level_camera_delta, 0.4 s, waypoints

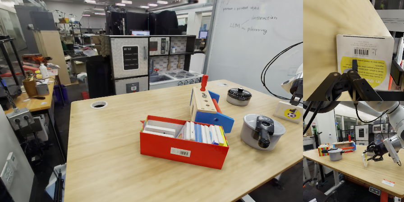R 678 324 605, -63 47 -62, -34 -89 -32, 55. Camera 392, 1 45 89, 100 -2 0

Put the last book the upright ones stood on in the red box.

R512505518502500498499
